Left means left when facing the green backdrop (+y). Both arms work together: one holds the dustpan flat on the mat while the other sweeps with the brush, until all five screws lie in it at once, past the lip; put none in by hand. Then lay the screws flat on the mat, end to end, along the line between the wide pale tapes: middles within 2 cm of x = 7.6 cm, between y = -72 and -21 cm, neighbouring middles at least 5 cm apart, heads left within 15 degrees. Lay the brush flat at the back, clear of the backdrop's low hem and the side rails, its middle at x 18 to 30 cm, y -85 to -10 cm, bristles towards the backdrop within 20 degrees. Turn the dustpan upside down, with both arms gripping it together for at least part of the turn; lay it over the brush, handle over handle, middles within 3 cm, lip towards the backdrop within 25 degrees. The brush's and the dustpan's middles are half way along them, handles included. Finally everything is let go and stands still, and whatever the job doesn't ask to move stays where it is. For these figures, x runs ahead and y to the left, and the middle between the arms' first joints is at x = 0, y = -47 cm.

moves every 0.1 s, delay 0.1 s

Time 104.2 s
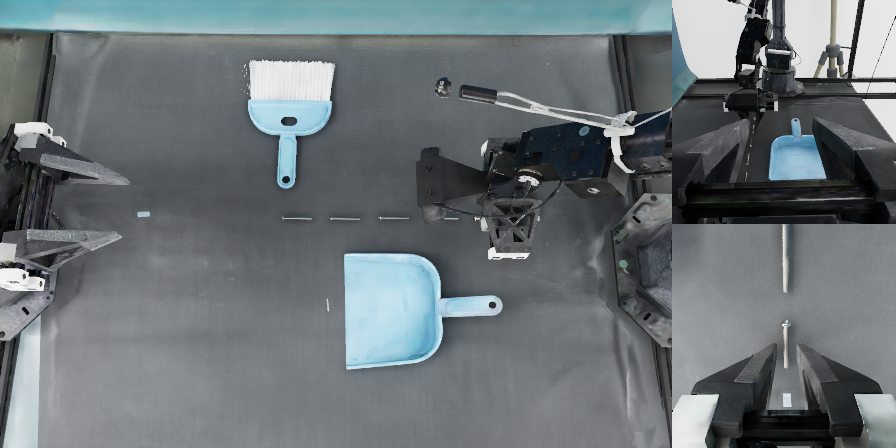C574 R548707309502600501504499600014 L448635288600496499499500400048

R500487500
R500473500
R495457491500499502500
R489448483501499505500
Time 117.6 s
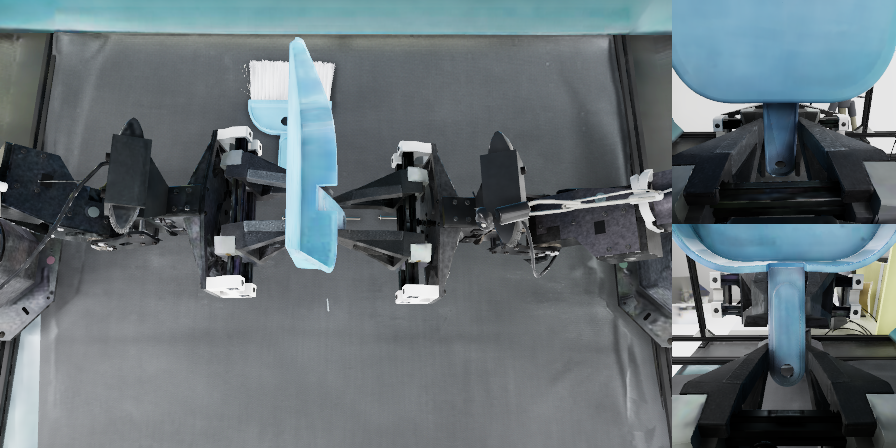C574 R489640289402481502502504600022 L496631286599486500500500400024

R500503498501500522490 L505507500500500524490
R500503499501501518490 L504504499500501521490
R500501499500500516490 L503503499500501517490
R500501499500500511490 L502503499500500512490
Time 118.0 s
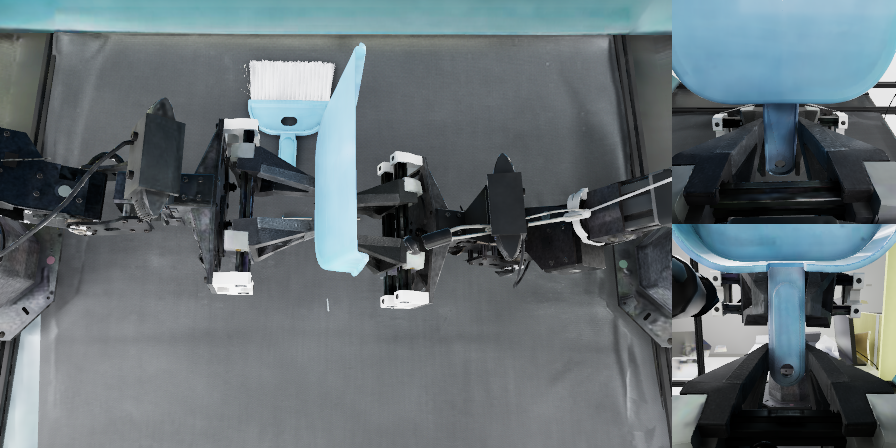C574 R489641289408461502501504600022 L497632286600509499499500400024

R501500499500500507490 L501502500500500508490
R501500500500500504490 L501501500500500504490
hold
R502501500
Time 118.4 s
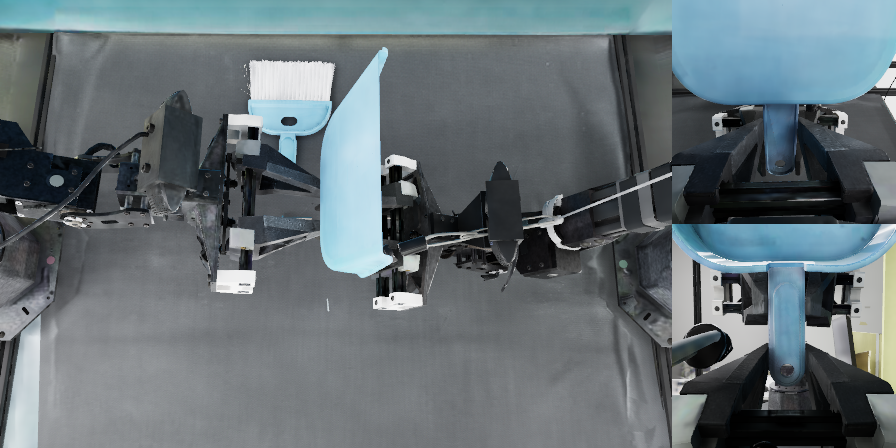C574 R488641289412453502501504600022 L497633285598518499499500400024

R502500500
R502499500
R502499500
R502499500
hold
R502500500
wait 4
R502501500
hold
hold
R502500500500500500523
R502500500500500500523
R501501500500500499519
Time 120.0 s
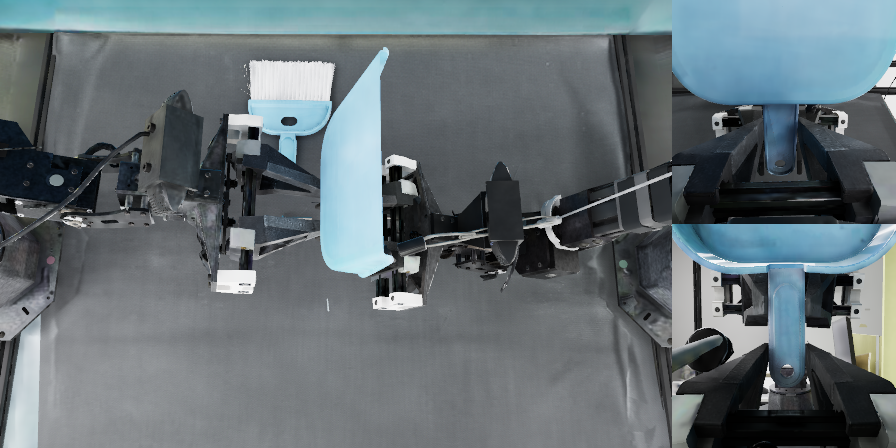C574 R489640289412452502500504600033 L497633285598518499499500400024

R501503500
R501503500
hold
hold
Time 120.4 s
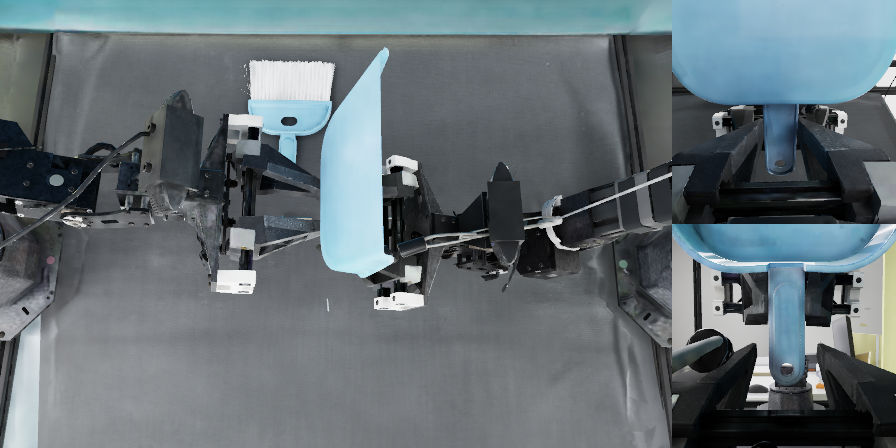C574 R489641289412453502501504600044 L497633285598518499499500400024

R505501500
R510503500
R518508500
R523510500
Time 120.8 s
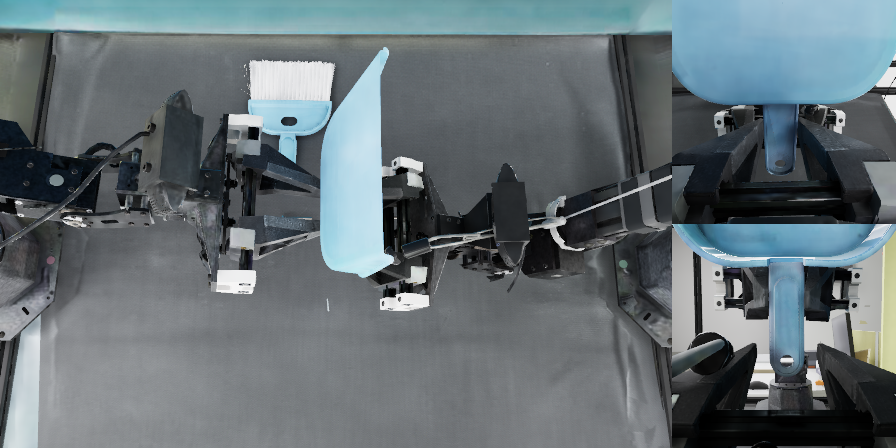C574 R492643289411454502501504600044 L498633285598518499499500400024

R525489498499499494500
R525468496499497487500
R539460494499497482500 L504507505496498504490
R553465495500497478500 L507515512493496509490
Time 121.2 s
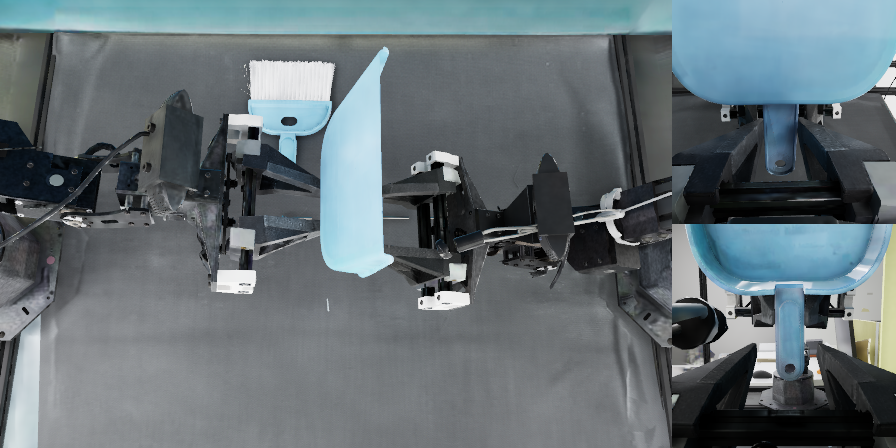C574 R500636288408462501499504600044 L498633285598518499499500400024

R563485497500499477500 L510528522486491517490
R566501501501501477500 L511535531483488521490
R557516504501502479500 L508544539478483526490
R548523506501503482500 L505548542475479528490
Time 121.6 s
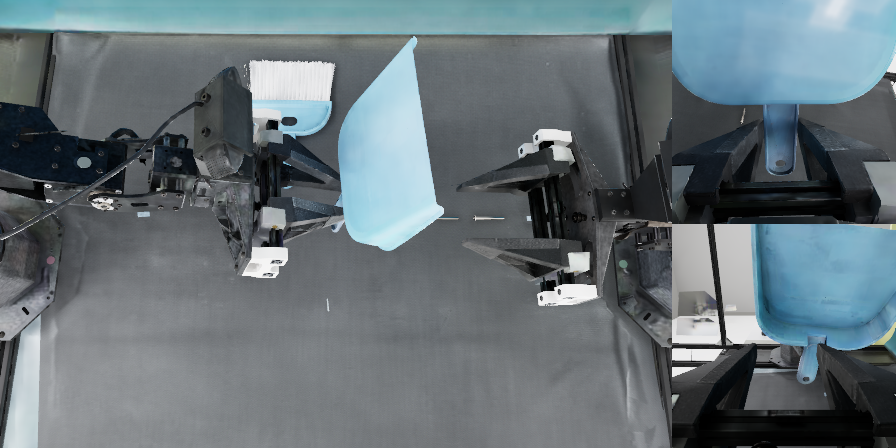C574 R523629286401485499498504600044 L501643292593538504510484402024

R533524506501503486500 L498550544476477529490
R522521505500503490500 L493549544477476529490
R509514503500502493500 L486549543477474528490
R501510502500501495500 L482547541477472528490
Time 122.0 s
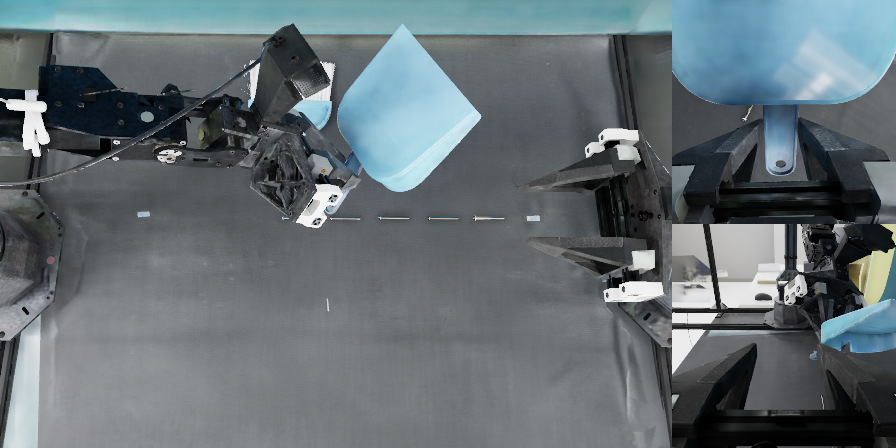C574 R537634288400498503503503600044 L501663308568573510550465421024

R497506501500500497500 L477545539479470527490
R496505500 L473544537480470527490
R495504501 L468541535481470527490
R495505501 L465539534482468528490
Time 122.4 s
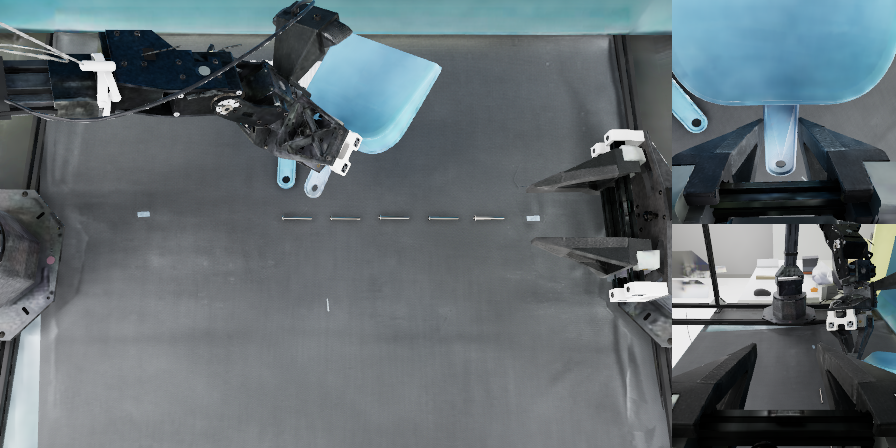C574 R537635288400499502502503600044 L493680321536593507584471455024

R496504501 L465533529485470526490
R497501501 L466528525487473524490
R498499500 L472520518490478519490
R499498500 L476514515492482515490
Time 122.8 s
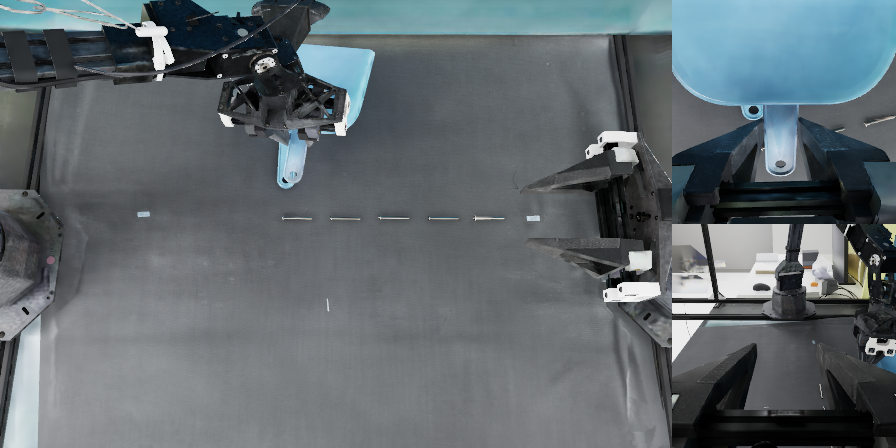C574 R536636288400502503503503600044 L482692331507600498599493489024

R499497500 L485506509496489509490
L492502504498495505490
R499497500 L496499502
R500498499 L496498501
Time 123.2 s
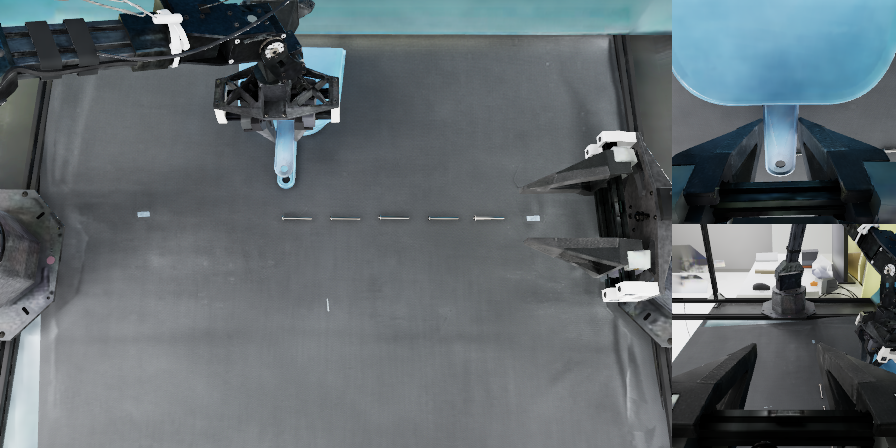C574 R536636288400501503503503600044 L479694333501600495600499497024

L496498501
L496498501
L497498501
L497498502
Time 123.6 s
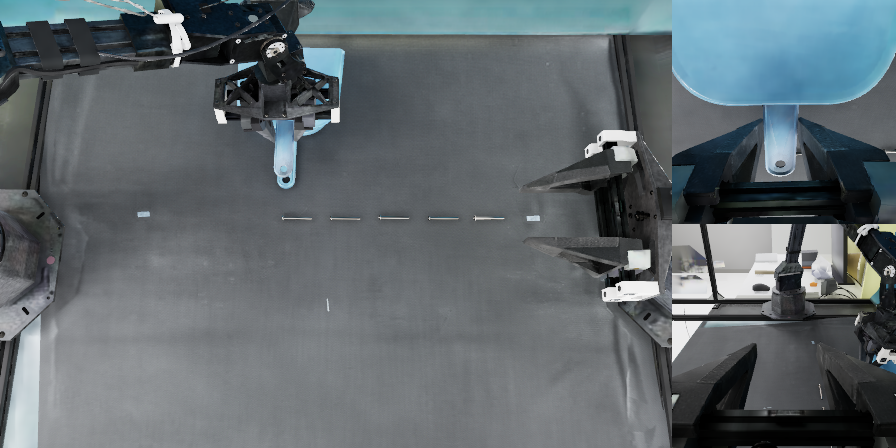C574 R536636288400501503503503600044 L479694332500600495600500498024

L499498501
L499498501
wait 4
L500508500
L500517500
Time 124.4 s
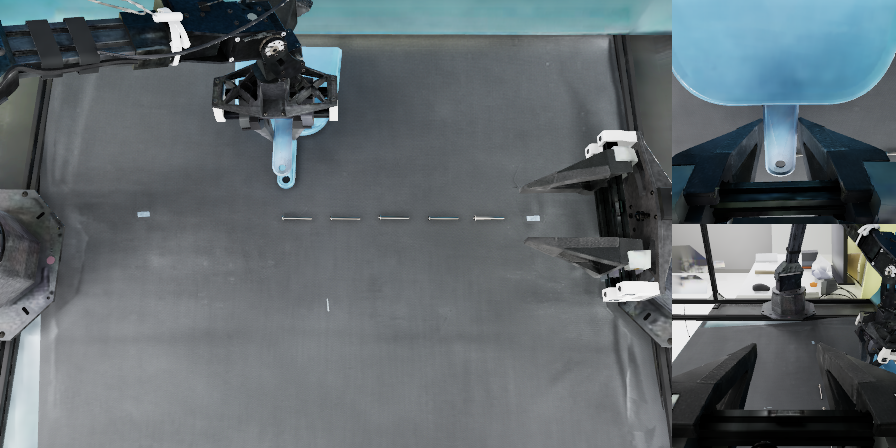C574 R536636288400501503503503600044 L478694333499600495600501498024

L499528499
L497537498
L497535498
L497529498
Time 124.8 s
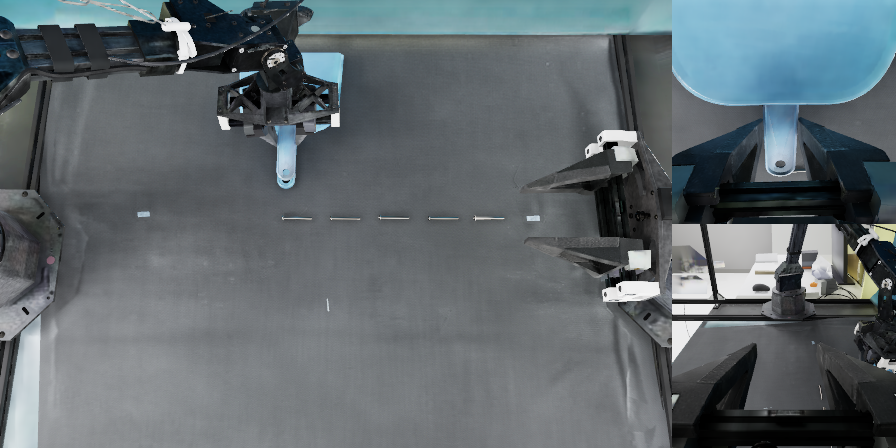C574 R536636288400501503503503600044 L479702334501600496600499499024

L496520498
L496513497
L496511497499501502519
L496511497499501502519
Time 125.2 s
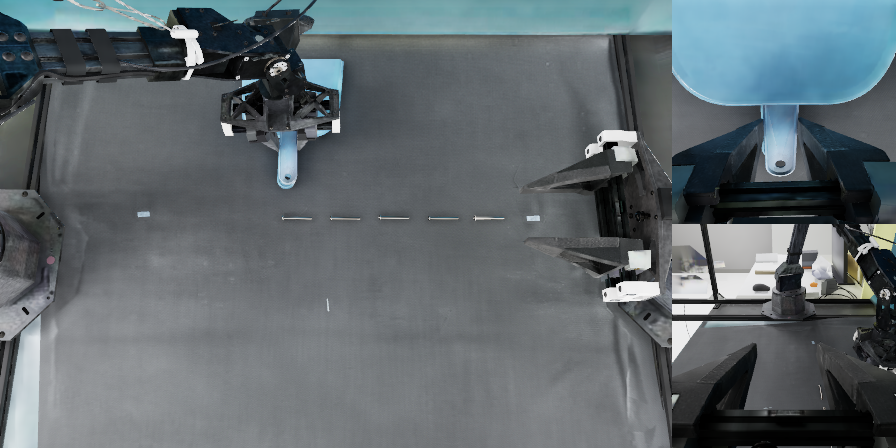C574 R536636288400501503503503600044 L479704334501600496600499499025

L496511497499501502516
L496510497
L497507497
L499503498
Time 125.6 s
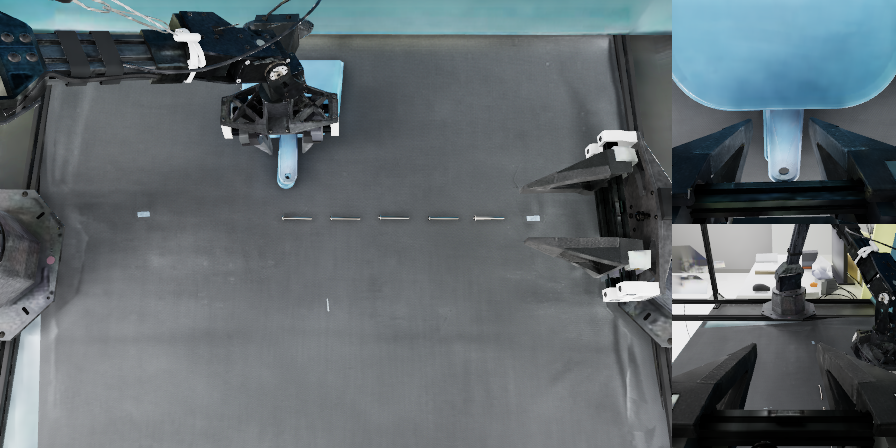C574 R536636288400501503503503600044 L479706333500600495600500499041

L499502499
L500489499
L500476499
L499458499
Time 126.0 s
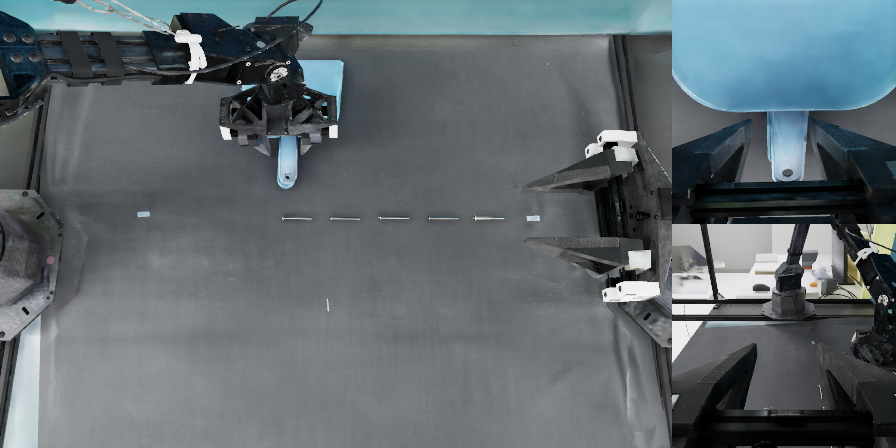C574 R536636288400501503503503600044 L477706332497600494600503498041

L502441500501500497500
L490434495505508495500
L477435489509516494500
L460447481512522494500
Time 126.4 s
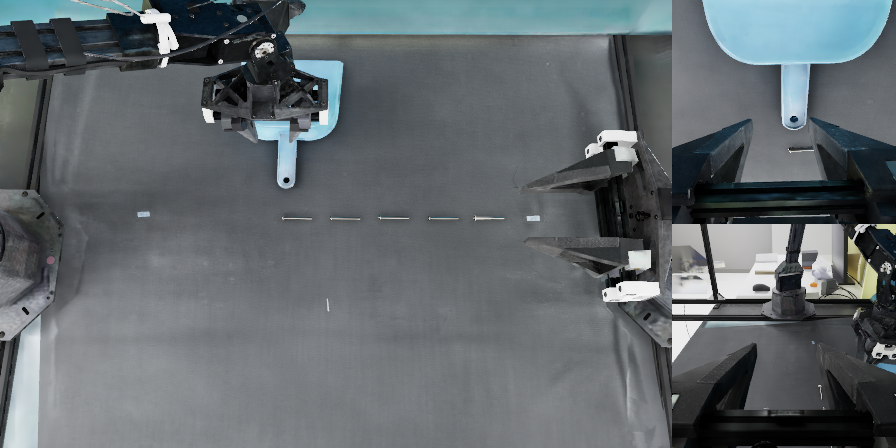C574 R536636288400501503503503600044 L474690332499600496600501493041

L452459474512526495500
L450467474512525496500
L452472476511523496500
L459478480509519497500
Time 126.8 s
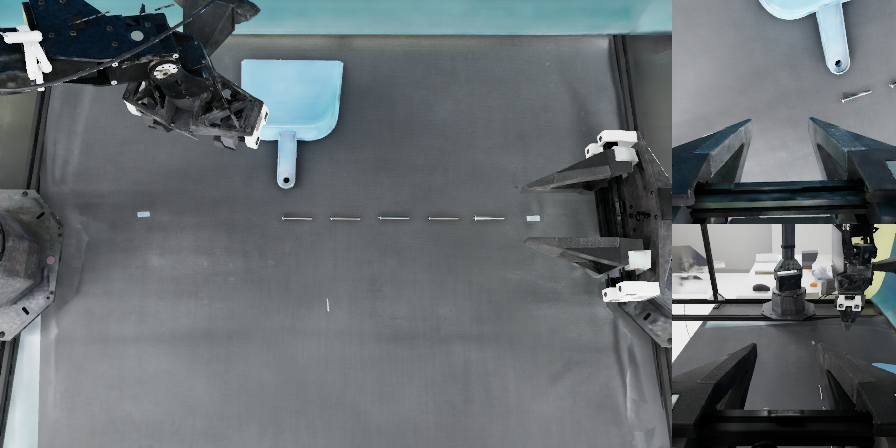C574 R536636288400501503503503600044 L457676323505599510593499464041

L466482483508516497500
L481490490505510498500
L492496495503505500500
L499500499
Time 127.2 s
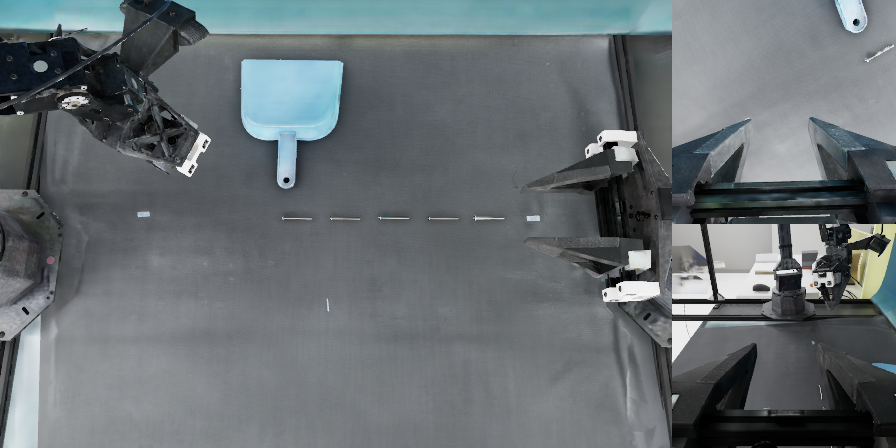C574 R536636288400501503503503600044 L446670318511598517586499449041

hold
hold
hold
hold
hold
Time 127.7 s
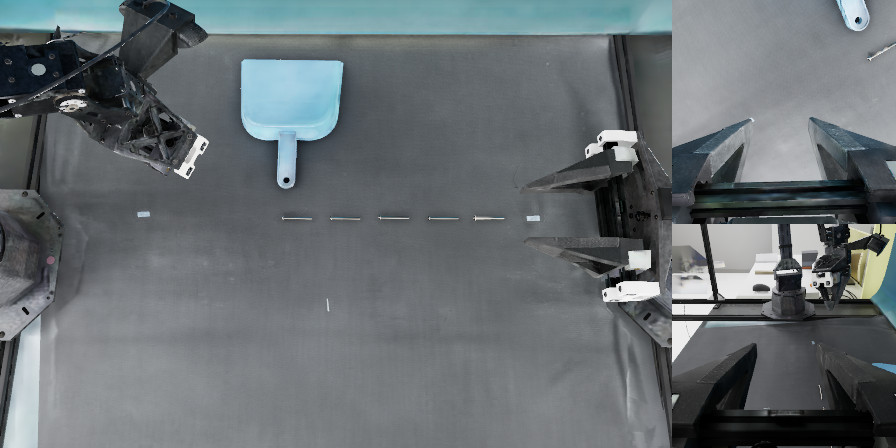C574 R536636288400501503503503600044 L446670318510598517585500448041

hold
hold
hold
hold
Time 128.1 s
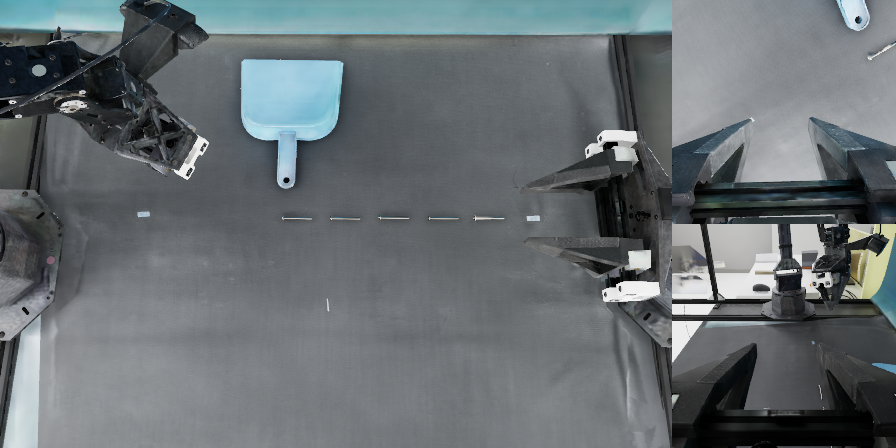C574 R536636288400501503503503600044 L446670318510598517585500448041

hold
hold
hold
hold
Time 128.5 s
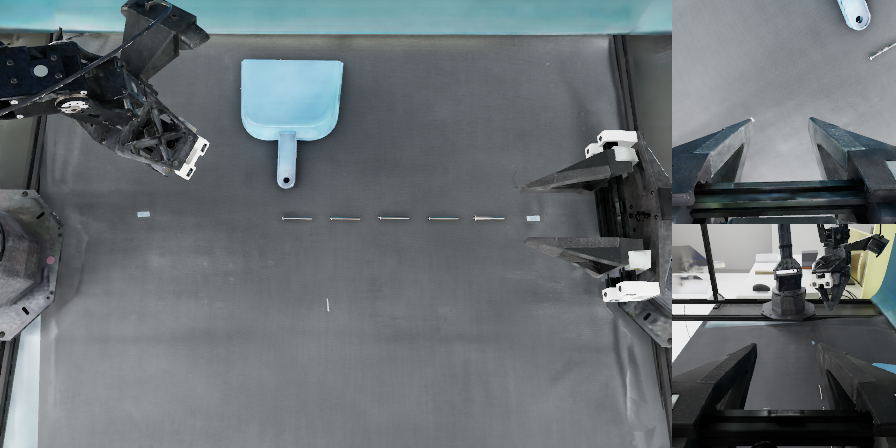C574 R536636288400501503503503600044 L446671318510598517585501448041

done
